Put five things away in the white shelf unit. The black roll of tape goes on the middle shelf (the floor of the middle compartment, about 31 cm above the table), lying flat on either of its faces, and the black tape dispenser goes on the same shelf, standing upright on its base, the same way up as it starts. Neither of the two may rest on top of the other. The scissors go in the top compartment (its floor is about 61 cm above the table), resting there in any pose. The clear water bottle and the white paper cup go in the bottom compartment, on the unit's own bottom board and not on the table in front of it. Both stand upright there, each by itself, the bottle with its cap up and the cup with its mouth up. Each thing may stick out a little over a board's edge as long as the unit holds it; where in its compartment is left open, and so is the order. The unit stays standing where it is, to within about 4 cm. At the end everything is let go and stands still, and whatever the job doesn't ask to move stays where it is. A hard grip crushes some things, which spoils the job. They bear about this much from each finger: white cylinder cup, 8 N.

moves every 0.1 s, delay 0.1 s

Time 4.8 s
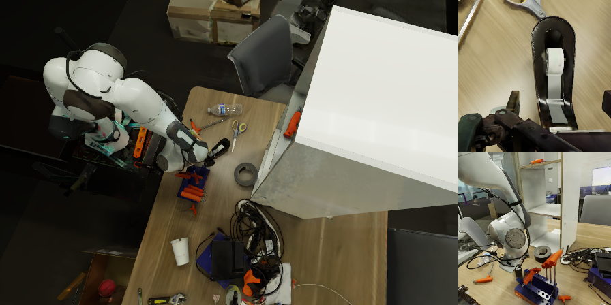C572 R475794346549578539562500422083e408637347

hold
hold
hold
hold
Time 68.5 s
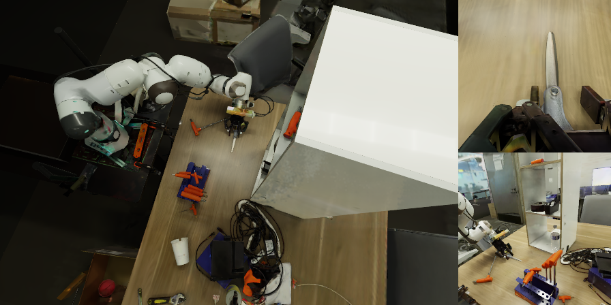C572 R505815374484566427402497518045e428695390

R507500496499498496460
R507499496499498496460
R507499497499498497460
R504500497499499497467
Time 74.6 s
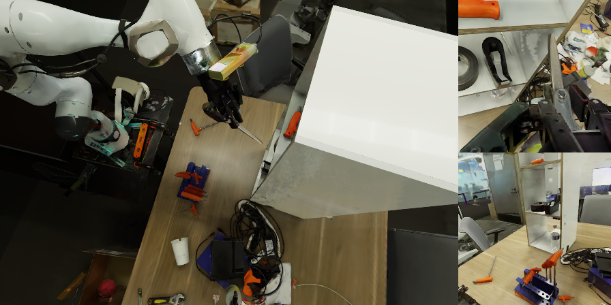C572 R506651320544570444442474423020e358615357

R508493498
R505495499
R501498500
R498500501
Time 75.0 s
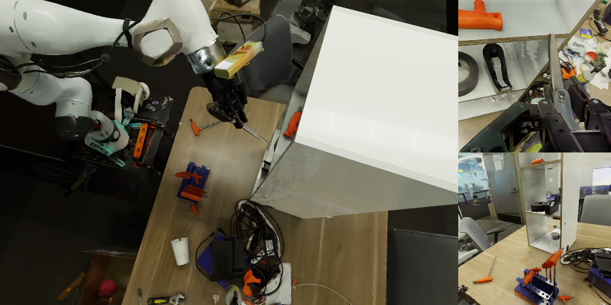C572 R509649319545569443443473422020e360615357

R496501501
R496501501
R496501501
R496501502
R497501502
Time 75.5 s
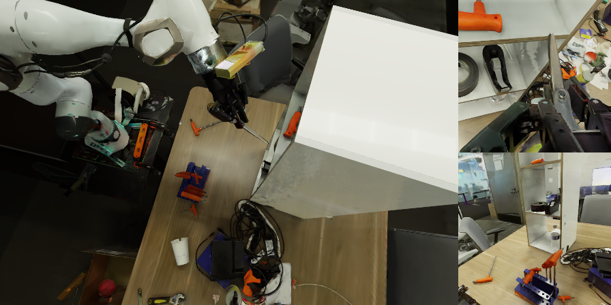C572 R509649319544569443443473423020e361615357

R497500502
R497500501
R498499501
R498500501
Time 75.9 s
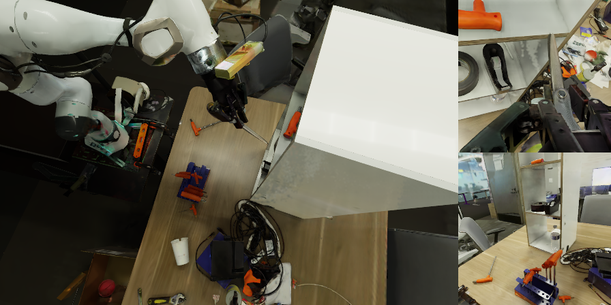C572 R509649319544570443443473422020e361615357

R499501501
R499501501
R499502501
R499502501
R509503495500499499490
R520504489499497498490
R532505480499496497490
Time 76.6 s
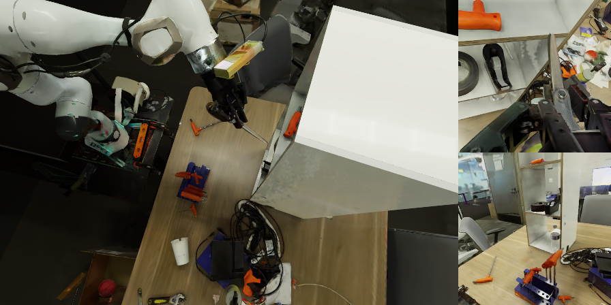C572 R509649319544570444443473422020e361615357

R543505473499496496490
R548504470499497496490
R553502469499497496490
R556500469498497496490
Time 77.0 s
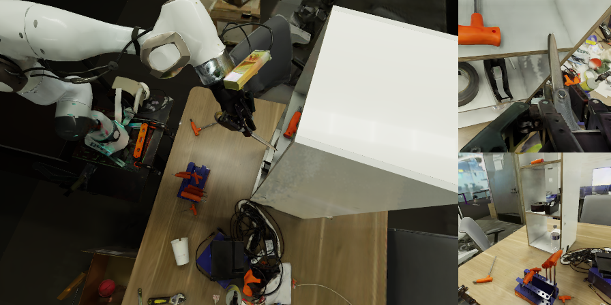C572 R516651312548569445445475420020e366616356

R556499470498497495490
R557498469498497495490
R557498468498497495490
R556498468497497496490
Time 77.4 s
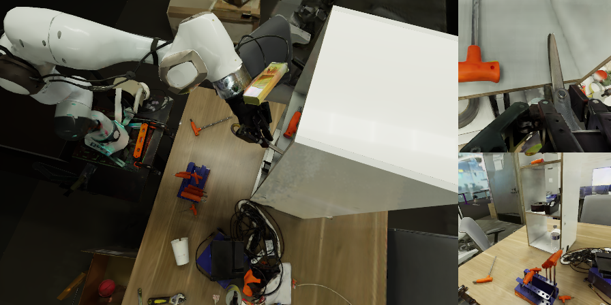C572 R528652305551567446446476419020e377619355

R556499468497498496490
R553499469497498496490
R550499472497498496490
R542498477498498496490
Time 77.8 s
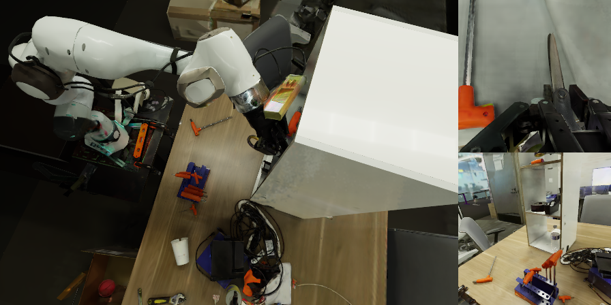C572 R539653297554566447448476418020e388623354

R535501480498499497490
R530503483498499497490
R526504486498499497490
R523505487498499498490e520515488
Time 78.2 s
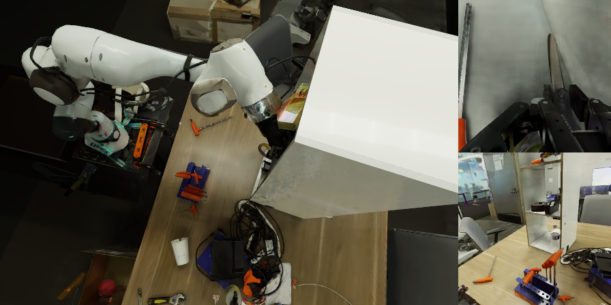C572 R546654292555565447448476418020e395627352

R520503489e517513488
R517504491
R513504490497500498490
R511506492497500498490
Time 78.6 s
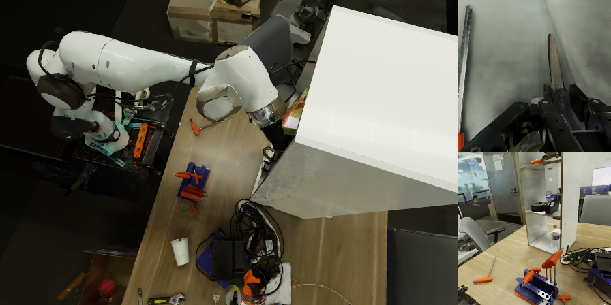C572 R549656290555565448448478417020e398629350

R511506494497500498490
R510505494497500498490
R509503495497500498490
R509501495497500497490
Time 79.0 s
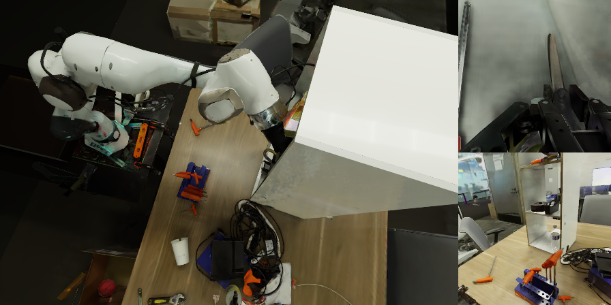C572 R550658290555565448449477417020e399630350

R508500495498500497490
R508499495498501497490
R508500495498501498490
R507500495498501498490
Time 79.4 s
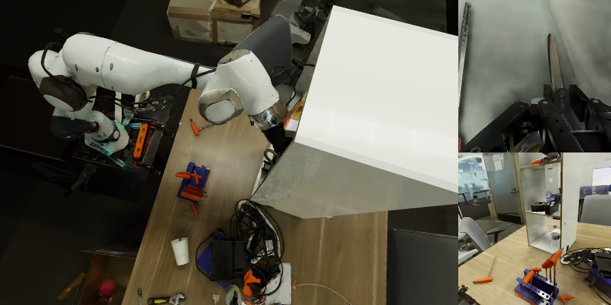C572 R550658290555565447449477417020e399630350

R506500497
R505500498
R503500499
hold
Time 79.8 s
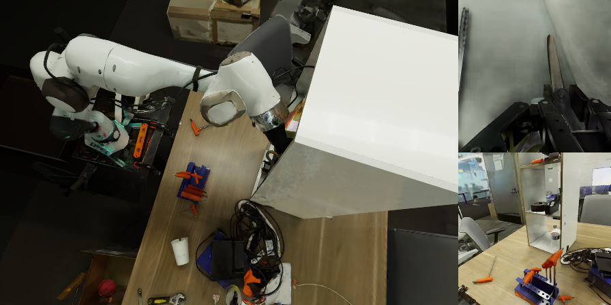C572 R552658289556563446448476418020e400631349

hold
hold
hold
hold
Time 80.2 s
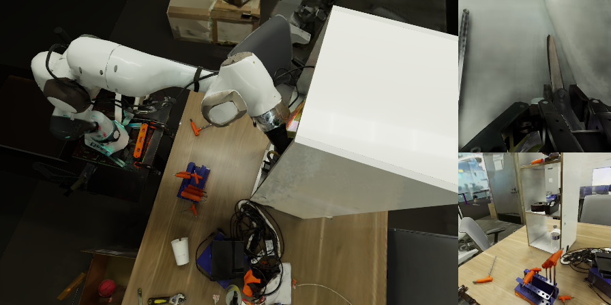C572 R552658289556563446448476418020e401631349

R498500500500500500514
R498500500500500500512
R498500500500500500512
R498500500500500500506
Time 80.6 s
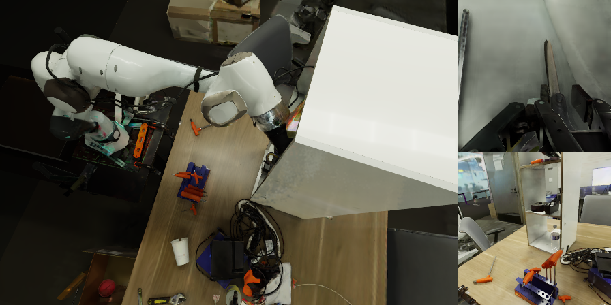C572 R552658289556563446448476418029e401631349

hold
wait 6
R490491508
R482482516
R470479522
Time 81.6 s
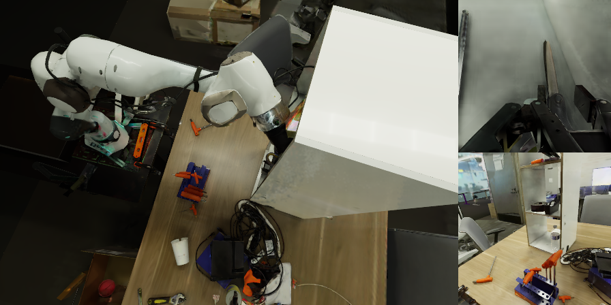C572 R552657289557562446448476418032e400631349

R459480527
R451484528
R459493522502500503500
R455500518502501503500
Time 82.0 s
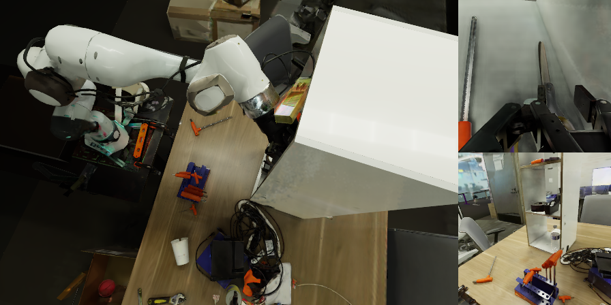C572 R544649294558560446448476418032e392625351

R451506515502501503500
R446509515501501503500
R454508514
R454513510502501502540
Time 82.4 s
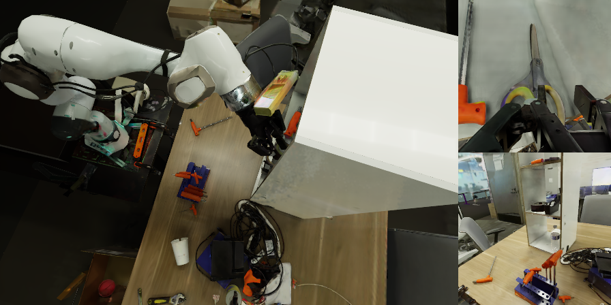C572 R533649297557562445447476418032e381620353

R454520505503502502540
R451526501504503502540
R461522499504502501540
R464525493504503501532
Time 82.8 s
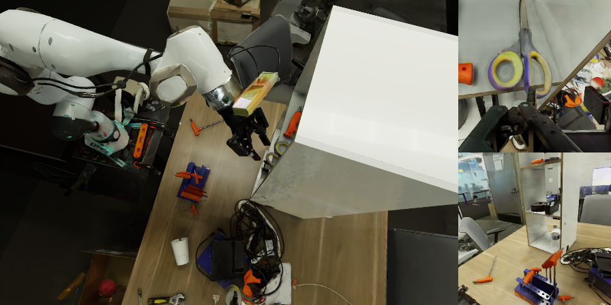C572 R521653299554564445446477419055e370617354

R467529488505504501524
R467534484505505501516
R474528486504504501508
R475530485505504501500
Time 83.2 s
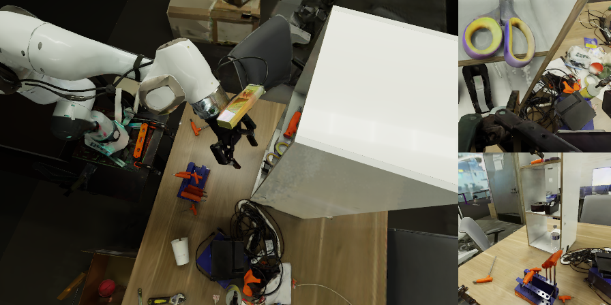C572 R513661295551567446443479421083e364616354

R476531483505505501500
R475535480506506501500
R480528484505505501500
R481530483506505501500
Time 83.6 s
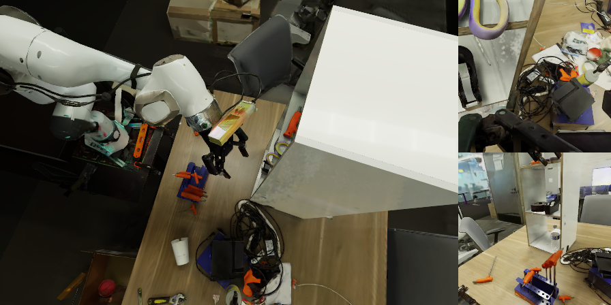C572 R506670290547570446439481423083e362615354

R482531482506505501500
R481536479507506501500
R485529483507505500500
R486532482507505500500
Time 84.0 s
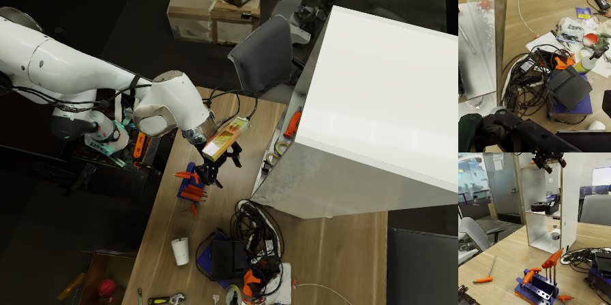C572 R500679285542573446435483426083e362615353

R487534482508506501500
R486539479508507501500
R490533483507505501500
R490534482507505500500
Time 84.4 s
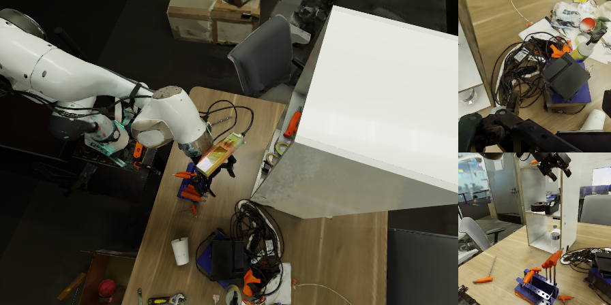C572 R495688279538576447431485429083e362616352

R489536481507506500500
R486539478508507501500
R490532482507506500500
R489533482506505500500
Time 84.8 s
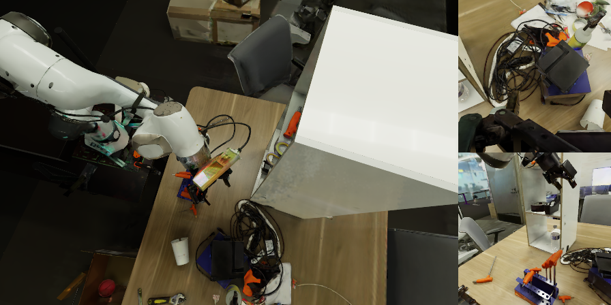C572 R490698273534579449428487432083e365616351

R488534481506506500500
R485539479507507500500
R489532483506506500500
R488533482506505500500
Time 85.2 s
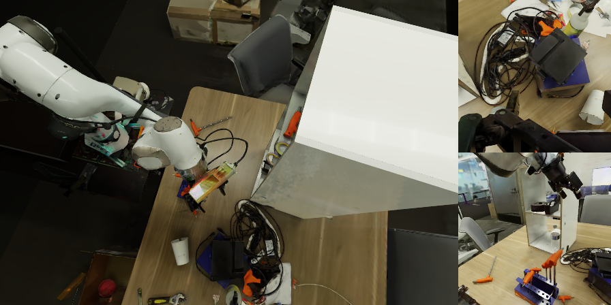C572 R486707268530582451424489436083e368617349

R487534481506506500500
R484538479506506500500
R488531482505505500500
R487533482505505500500
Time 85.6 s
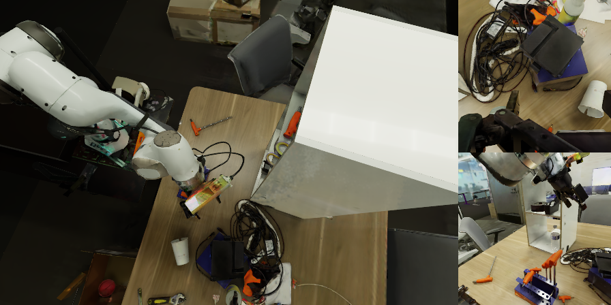C572 R481716263526584453421491439083e371618347

R486534481505506500500
R483538479505506501500
R487531482504505500500
R486533482504505500500
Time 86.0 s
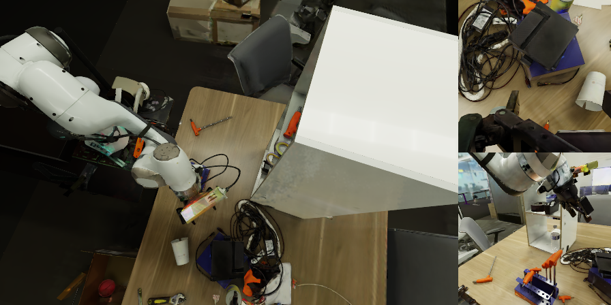C572 R476726258523586454418492443083e375619345

R485534481504506500500
R481538479504506500500
R485531482503505500500
R484532481503505500500
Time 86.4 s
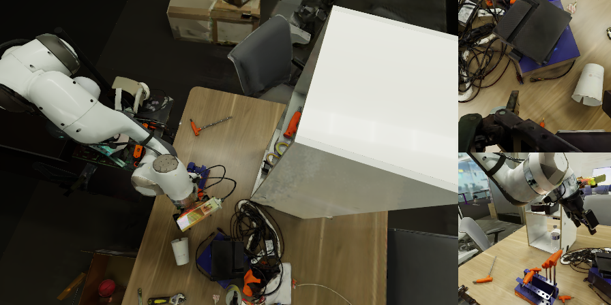C572 R470736254520588456415492447083e379621342

R484533481503506500500
R481537479504507500500
R485530482503505500500
R484532481503505500500
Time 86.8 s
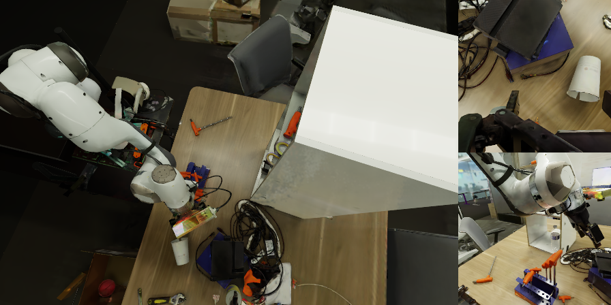C572 R465745249516589457413493452083e383623339

R483534481503505500500
R481537479503506500500
R485531482502504500500
R485533481502504500500
